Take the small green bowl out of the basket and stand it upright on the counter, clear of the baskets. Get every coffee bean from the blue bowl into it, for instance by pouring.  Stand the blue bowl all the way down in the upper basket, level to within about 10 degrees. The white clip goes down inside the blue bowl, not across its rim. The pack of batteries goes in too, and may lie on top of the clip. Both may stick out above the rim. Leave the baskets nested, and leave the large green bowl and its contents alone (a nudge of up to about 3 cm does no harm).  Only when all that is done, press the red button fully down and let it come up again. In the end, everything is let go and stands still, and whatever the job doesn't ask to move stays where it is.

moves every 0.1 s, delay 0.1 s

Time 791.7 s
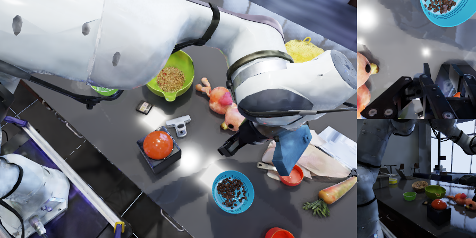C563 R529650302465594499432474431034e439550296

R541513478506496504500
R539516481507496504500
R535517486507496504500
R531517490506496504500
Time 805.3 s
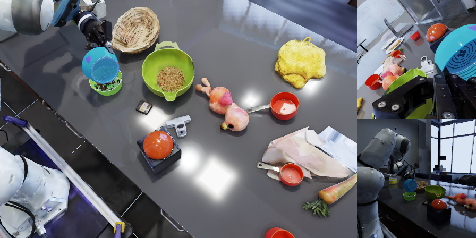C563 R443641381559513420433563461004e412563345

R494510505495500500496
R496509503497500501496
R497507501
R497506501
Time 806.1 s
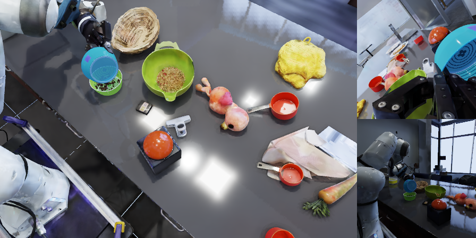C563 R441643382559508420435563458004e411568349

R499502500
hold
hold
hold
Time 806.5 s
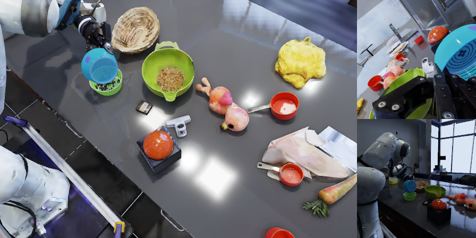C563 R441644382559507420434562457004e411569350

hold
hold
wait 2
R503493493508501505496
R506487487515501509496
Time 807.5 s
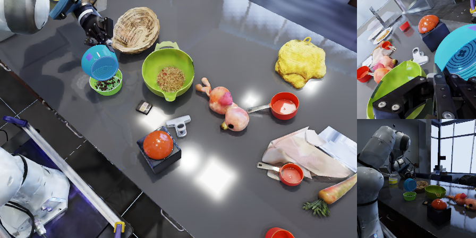C563 R443640382554531421424557470004e412558340

R510484506516489518496
R509495516515488519496
R510503524514488520496
R512507527514489520496
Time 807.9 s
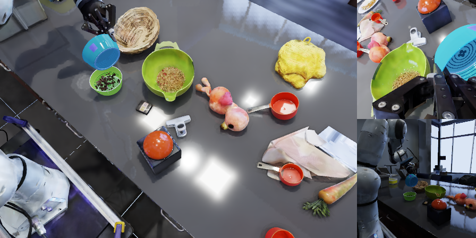C563 R447634387551555434415545472004e410546327

R513506529514489521496
R512504532514490521496
R512501534514490521496
R511499537514490521496
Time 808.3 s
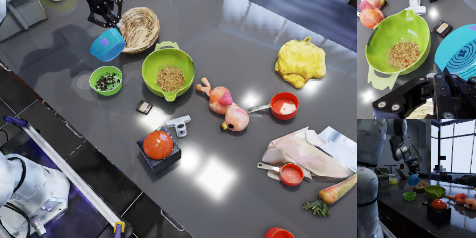C563 R450637398543573448410529466004e411544322

R511499538514490522496
R511500538515490522496
R511502540515490522496
R511504541515490523496
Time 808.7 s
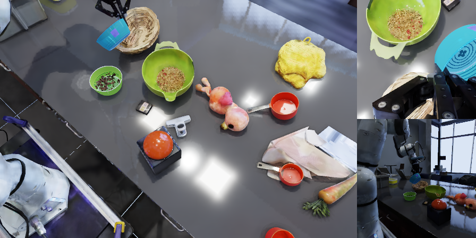C563 R453636409530588463410514459004e414544321

R511506543514490523496
R511508545514490524496
R511509546514490525496
R511509547515491525496
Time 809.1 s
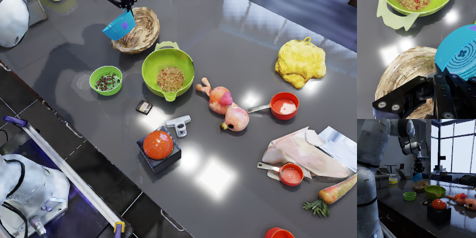C563 R457636420514596477414500450004e420547321

R511509546515491525496
R510508546515491525496
R509511542516491526496
R507513539516491526496
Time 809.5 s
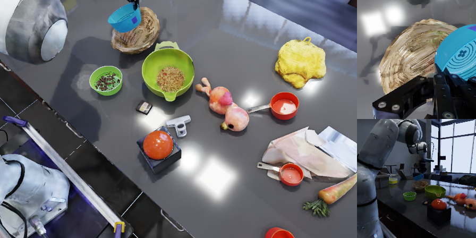C563 R460639431493599489421488440004e430555325

R505525528515491524496
R502534519513492522496
R500536513511494519496
R498533510509497514496
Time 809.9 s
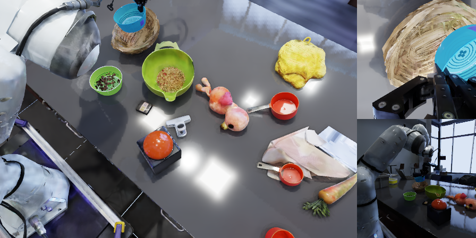C563 R461647438472596498432479430004e439565327

R497526509506499509496
R496519507504500506496
R495510506503500504496
R496507505503500502496
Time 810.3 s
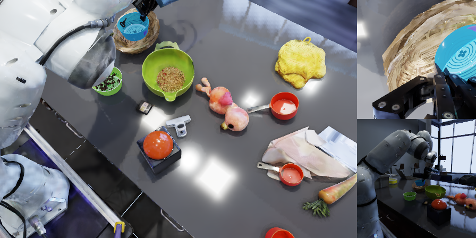C563 R462657439464593501435476428004e444571328

R497507504503501502496
R497508503502501502496
R496511502
R496512502
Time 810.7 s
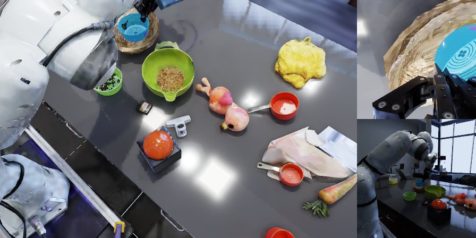C563 R461658440463593502435476428004e445573328

R497513502
R497512501
R498509500
R498507500
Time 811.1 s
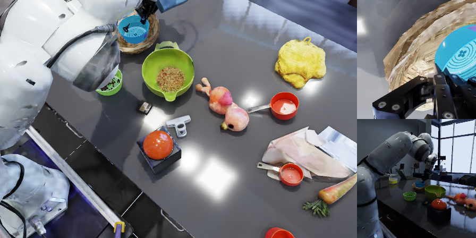C563 R461661440462592502435475428004e445574328

R498504500
R498503500
R498503500
R498503500
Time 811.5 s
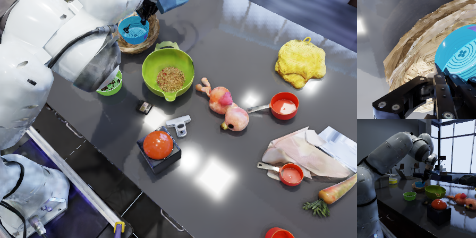C563 R461662440462592503435475428004e446574328

R498503499
R499502498
R500500498
R501499498
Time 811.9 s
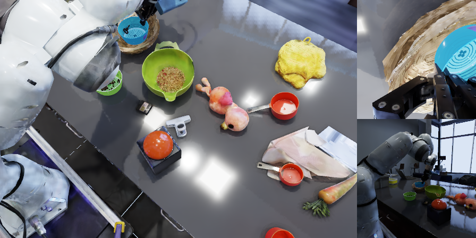C563 R460663441462592503435476428004e446574328

R501498498
R501498498
R500498499
hold
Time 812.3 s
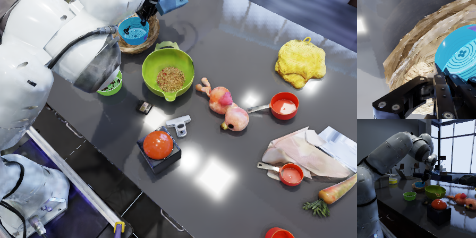C563 R461663440461592503435475428004e446574328

hold
hold
hold
hold
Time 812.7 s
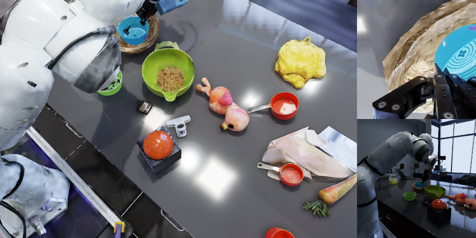C563 R460662440461592503435475428004e446574328

hold
R501504499
R501508499
R502511498
R502514499
R503512499500500499522
R503509500500500499522
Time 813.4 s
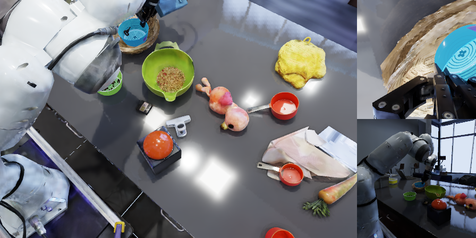C563 R460664440461592503435475428004e446574328

R503506501500500499522
R503505502500500499509
R503505502
R503504501
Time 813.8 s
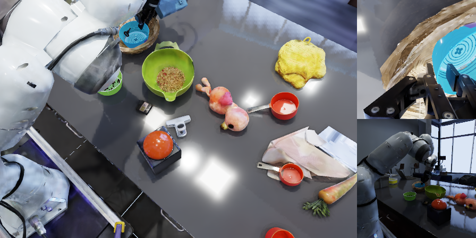C563 R460665440461592503435475428026e446574327

R502504502
R501503502
R500502503
R499502503
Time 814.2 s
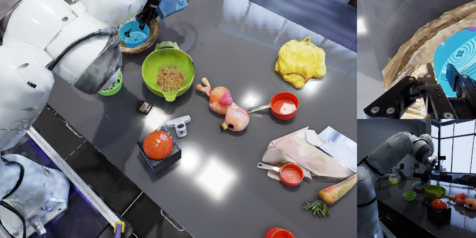C563 R461666439462592503435476428026e446574327

R499501503
R503479506
R508458509
R514449492498502499528
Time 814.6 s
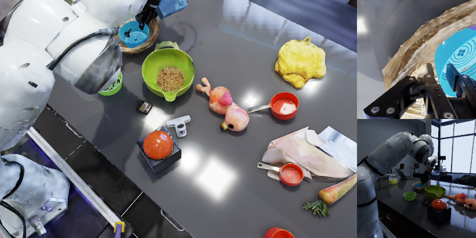C563 R461665440462593504435476428026e446574328

R518447474496504498528
R517460457494505498526
R513473447493507498512
R508484442493508499500
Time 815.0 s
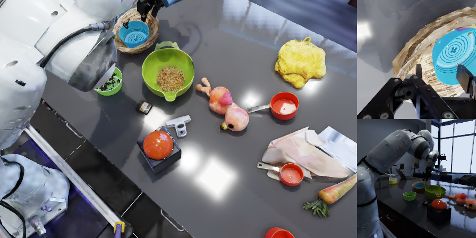C563 R468654437466594503433478429054e445570326

R503491440493508500500
R501493440493509500500
R501493443494509499500
R501492444494509498500
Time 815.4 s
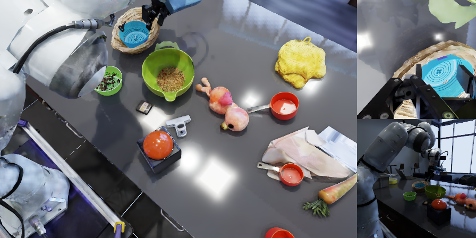C563 R474652422469595499429476434054e444563317

R501491444494509498500
R501491444494509497500
R502491444494509497500
R503491444494509497500
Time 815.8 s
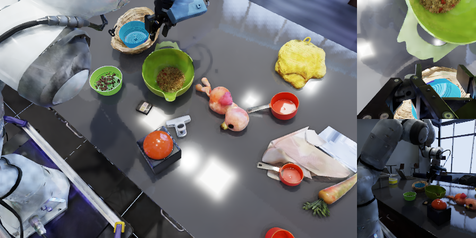C563 R479652408472596495425475439054e441556310

R503492445494509497500
R504492445495509497500
R504492445495509497500
R503492445495509497500
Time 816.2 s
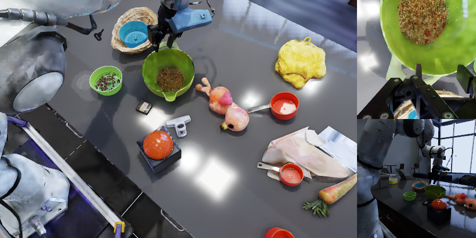C563 R483652394475596491420474446054e436550305

R503492445495508497500
R504491445496508497500
R503491446496508497500
R504491446496508497500
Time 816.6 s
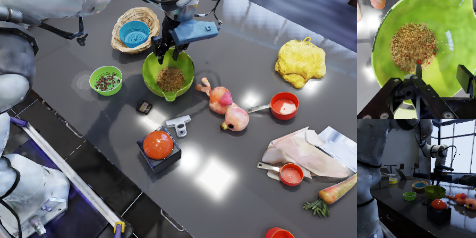C563 R488651380478597488416475452054e431545301

R504492446496508497500
R503492448496508497500
R503492448496508497500
R503492448496508497500
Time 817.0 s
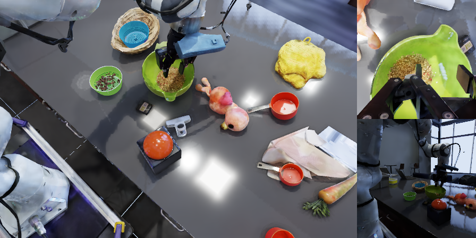C563 R493651366481597484412475459054e426542298

R503493449496507497500
R503496449496507496500
R504500449495508496500
R504503449494508495500
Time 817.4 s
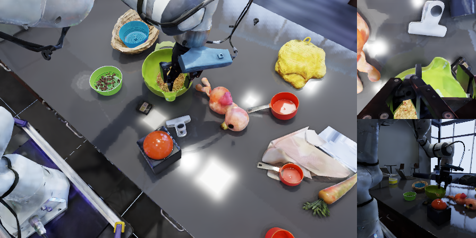C563 R497651352482596481409476466054e422539296

R504509453494508495500
R503512460494507495500
R501513467494507495500
R498508477495506496500
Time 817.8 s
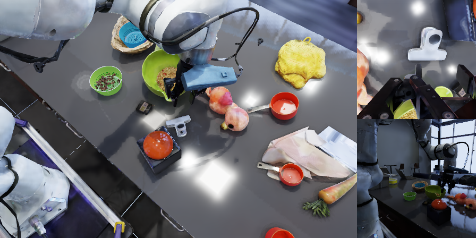C563 R500655341484596478407478471054e421539295

R497508485495506496500
R498508489496506497500
R498509490496506497500
R498510492497505497500
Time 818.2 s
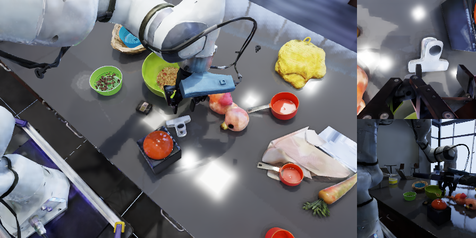C563 R500658337486596475405479475054e421539294

R499511493497505498500
R499511494498505498500
R500511495498505498500
R500511495498505498500
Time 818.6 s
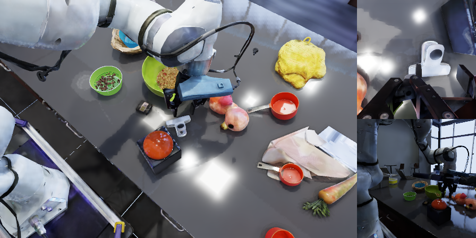C563 R500661335487596473405481477054e421539294

R499509496498504499500
R499506497498504499500
R499503498498504499500
R499502498499504499500
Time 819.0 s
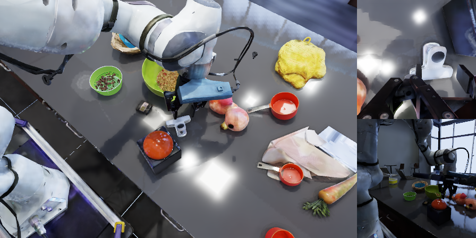C563 R500663335487595473404481478054e423539294

R499501498499503499500
R499501498499503499500
R499501498
hold
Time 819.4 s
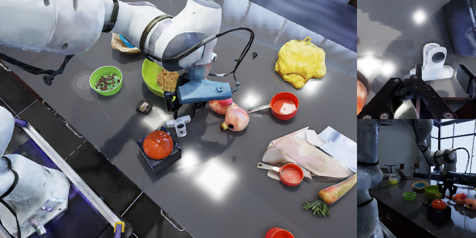C563 R501663335487595473404481479054e423540294

hold
hold
hold
hold
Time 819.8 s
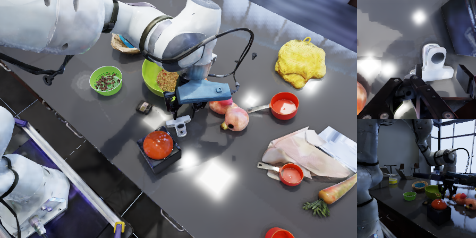C563 R500663334487595472404481481054e423540294

hold
R497509497500501500500
R495518495500502500500
R494523494
R494524495500503500500
R495522497
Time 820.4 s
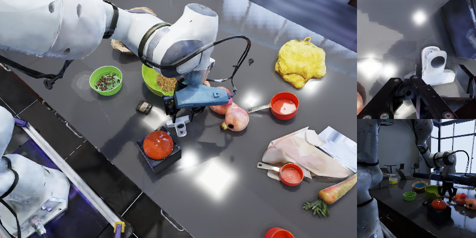C563 R499667333487595472403482482054e423540294

R497516499
R498512499
R499510499
R500510499
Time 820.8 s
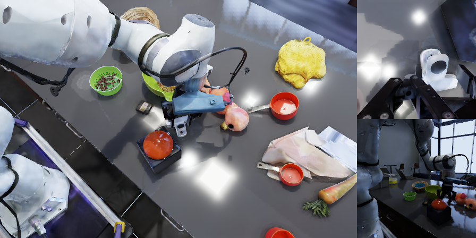C563 R498672331487595473403482484054e425541294

R500511499
R499512499
R499511500
R500508500
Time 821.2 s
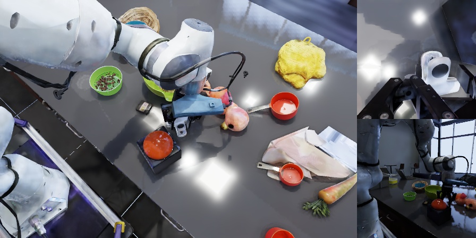C563 R498675331487595472403482484054e426541294

R500505501
R501503501
R501502502
R501501502
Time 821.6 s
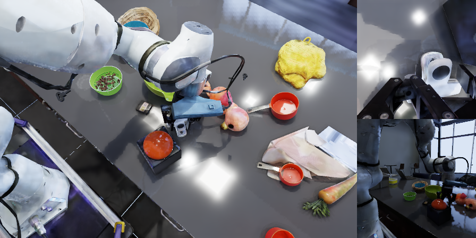C563 R497676330487595473403482484054e427541293

R501501501
R501501501
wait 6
R502499501500500500460
R501499500500500500460
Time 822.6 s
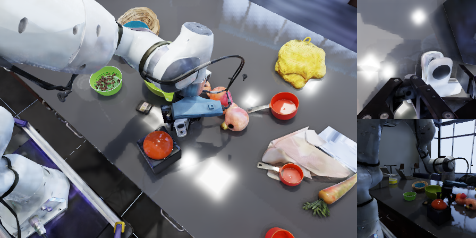C563 R497676331487595473403482484053e427542293

R501500500500500501460
R500500500500500501465
R499500500500500501468
R499500500499500501468
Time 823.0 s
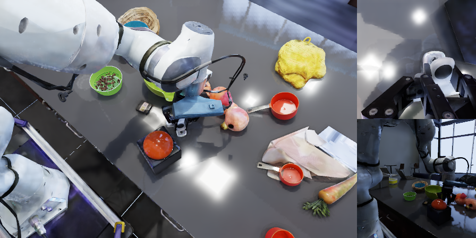C563 R498676331487595473403482484032e427542293

R498500499499500501468
hold
hold
hold
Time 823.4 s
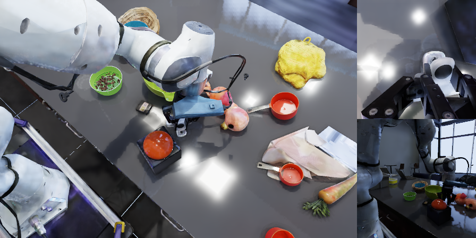C563 R498676331487595473403482484032e428542293

hold
R499488500
R499476500
R500464501
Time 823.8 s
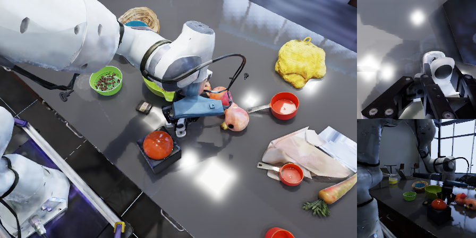C563 R498676330486595472403481484032e427542294

R499454501
R497460502
R494469501
R493480501503499500490
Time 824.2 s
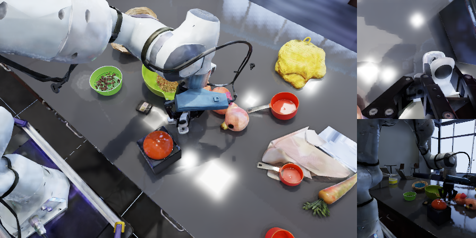C563 R500668331486594470403481485032e425540294

R492488501503499500490
R492492501503499501490
R491492501503499501490
R492492500
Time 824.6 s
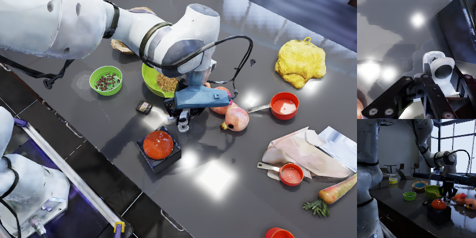C563 R499666331486595471403481485032e423539294

R494493498
R495495496
R497498496
R499501498
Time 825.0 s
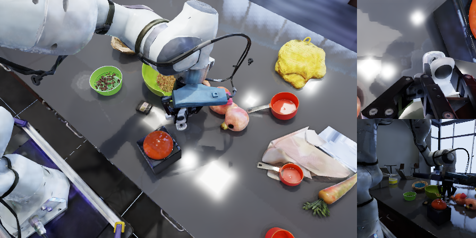C563 R498663331486595472403481484032e420538294

R501503500
R502503501
R503503502
R503502503
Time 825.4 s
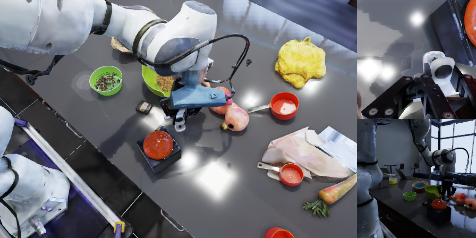C563 R497663330486595472403481484032e419538294

R503503503
R502503503
R502503502
R501503502
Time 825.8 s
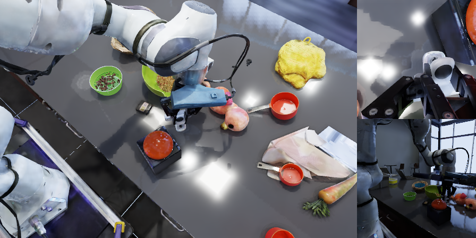C563 R497663330487595472403482484032e419538294

R501503502
R501502501
R501502501
hold
hold
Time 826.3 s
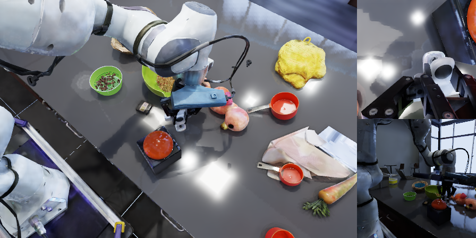C563 R497664331486595472403482484032e419538294

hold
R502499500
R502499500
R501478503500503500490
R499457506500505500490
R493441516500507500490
